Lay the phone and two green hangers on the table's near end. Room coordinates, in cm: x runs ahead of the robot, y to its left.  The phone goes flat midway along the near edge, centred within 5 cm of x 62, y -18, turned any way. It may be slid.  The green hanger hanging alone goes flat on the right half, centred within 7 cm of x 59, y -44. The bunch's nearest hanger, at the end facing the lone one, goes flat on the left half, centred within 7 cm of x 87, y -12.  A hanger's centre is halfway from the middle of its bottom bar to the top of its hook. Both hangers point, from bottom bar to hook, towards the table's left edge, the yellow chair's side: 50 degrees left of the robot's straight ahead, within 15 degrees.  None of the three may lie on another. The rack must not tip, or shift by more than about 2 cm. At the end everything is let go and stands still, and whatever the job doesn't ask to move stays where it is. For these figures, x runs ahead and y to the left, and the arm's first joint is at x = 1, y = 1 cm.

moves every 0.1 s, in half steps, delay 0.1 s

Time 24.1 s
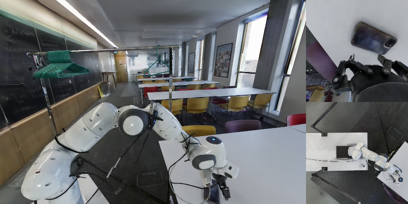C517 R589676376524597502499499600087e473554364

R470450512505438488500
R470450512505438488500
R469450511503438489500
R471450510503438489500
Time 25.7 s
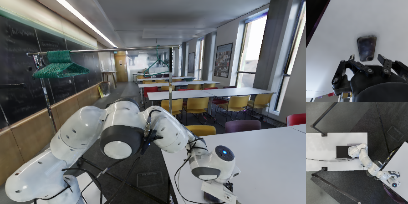C517 R578669377513594532414495550087e473546335

R485464506498472492500
R490468506498482492500
R492470507496488493500
R492470507496490493500
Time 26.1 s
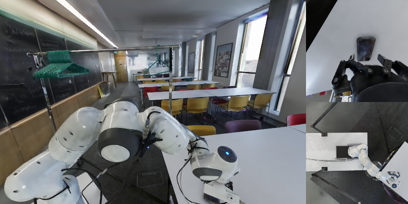C517 R577669377511594533410496543087e472546333

R492472507496490493500
R492472507496490493500
R491474505497494495500
R491478500497496495500
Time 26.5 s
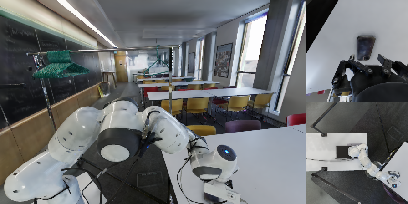C517 R577667378512594533408497540087e471545333

R495486499
R498494497
hold
R504506500
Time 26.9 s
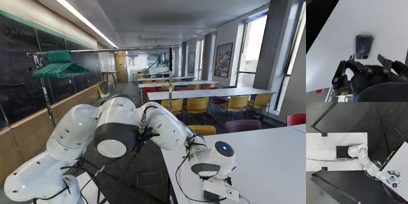C517 R576664378512594532408499539087e470543333

R505506501
R505504501
R506502503
R505502501
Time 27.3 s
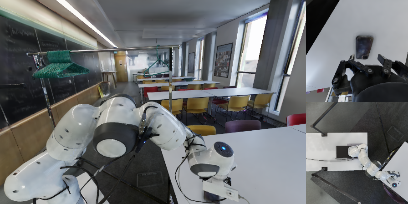C517 R576665378513594532408499539087e470543333

R505504501
R505504501
R505504501
R509524511
R511544519
R516568528500502500500
R521584536
R523578533
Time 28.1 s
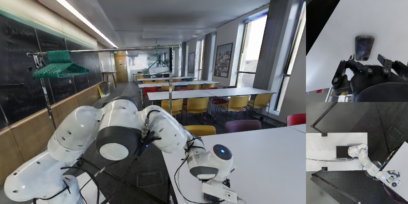C517 R576671380513594533408499539087e472547334

R524570526
R523556517
R522546510
R519534505497506502500
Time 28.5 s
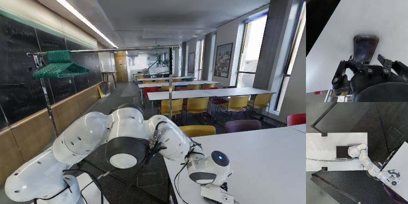C517 R577680384513593534408499538087e476553335

R517526502497506502500
R514518501
R513514499
R511510499
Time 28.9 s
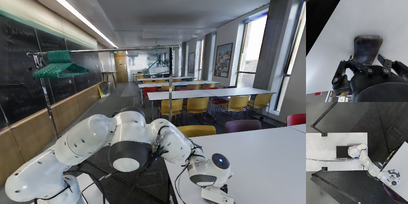C517 R578683384513593534408498539087e477556336

R509508500
R509508500496502500460
R507508501496502500460
R505508501496502500460
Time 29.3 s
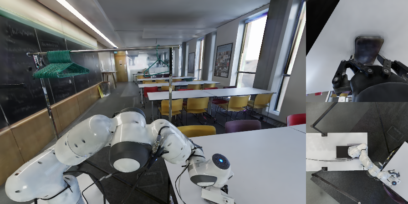C517 R578683384513593533408499540080e478557336

R503506501498502501460
R502506499498502501460
R499506498500500500460
R499506498
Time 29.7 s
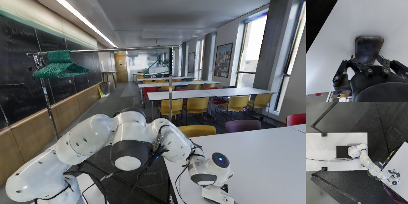C517 R579683384513594532409499541080e478557337

R499506498
R499506498
R499506498
R499486498
R499466498
R499452498
R499436498
R496438498
R493442499
R488452500
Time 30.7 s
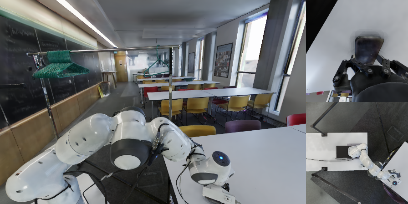C517 R581680384515594532409501541080e477556337

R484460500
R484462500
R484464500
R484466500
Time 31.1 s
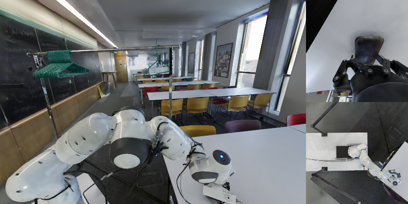C517 R581679384514594532408500540080e477554337

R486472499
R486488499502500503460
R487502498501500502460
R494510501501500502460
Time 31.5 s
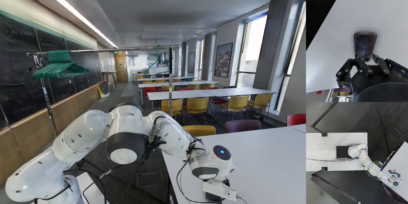C517 R579674384513594532408499540045e475551337

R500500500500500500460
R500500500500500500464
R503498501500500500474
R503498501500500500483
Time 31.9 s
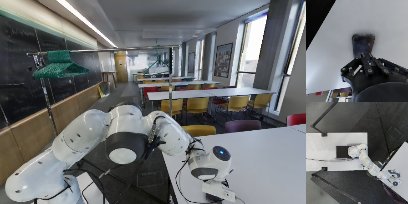C517 R578675384512594532408499540007e475551336

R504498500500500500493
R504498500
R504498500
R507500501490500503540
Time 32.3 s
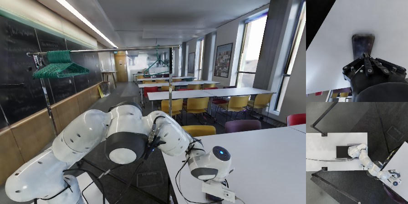C517 R578675384512594532408499540000e475550337

R509502500481500506540
R515504498471498510540
R522506499463498512540
R527508503460498511540
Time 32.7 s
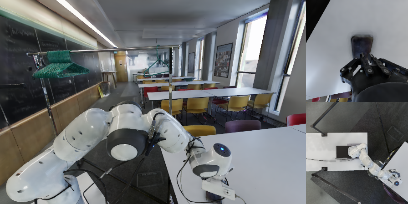C517 R577675383506597523408496540031e475551341

R531510501458498510540
R533514502463498507540
R535520501471498505538
R534524499480498502529
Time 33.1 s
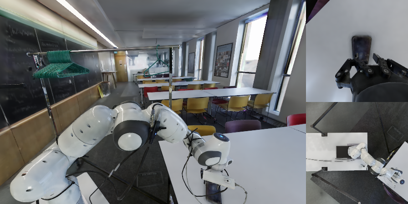C517 R577673384500600506408497540068e475552350

R530526497488498500519
R528526496492498498510
R524522498494498497500
R522520502494498497500
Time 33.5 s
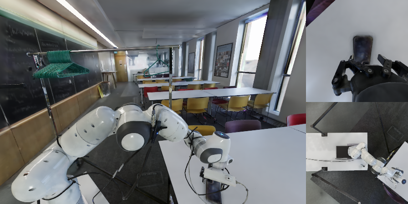C517 R578675382498600503408498539087e477555352

R521514504
R517508506
R512500505
R507496501
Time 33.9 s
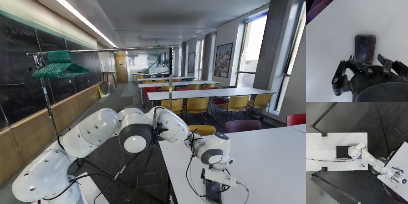C517 R581677383500600500408500539088e477558354

R502494496
R498496497
R496498498
R495500499
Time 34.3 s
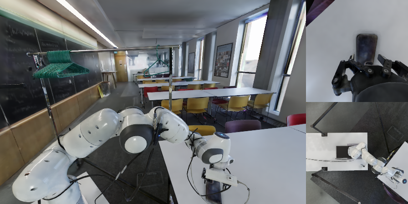C517 R581677383500600500408500539088e478559354

R495500499
R496500500
R496500500
R496500500
R496500500
R496500500
R493508499
R493518499501502502500
R495524499
R500528500
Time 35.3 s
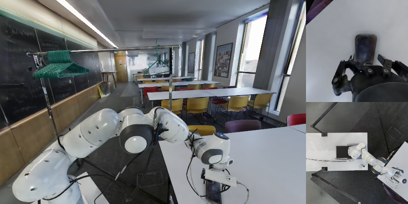C517 R580678383499600500408499539087e478559354

R503524501
R507524501
R510522501
R513520502
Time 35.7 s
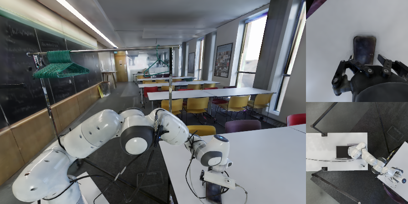C517 R578681383497600500408497539087e478560354

R515520503
R517518502503500494500
R518516504503500494500
R517516502
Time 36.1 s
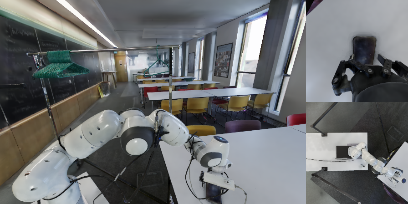C517 R578682383497600500408498539088e478561354

R515516503
R515516503
R515516503
R513514502
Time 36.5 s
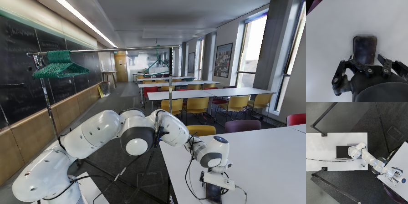C517 R579683383499600500408499540088e479561354

R510512501
R508506502
R508498502
R506494503
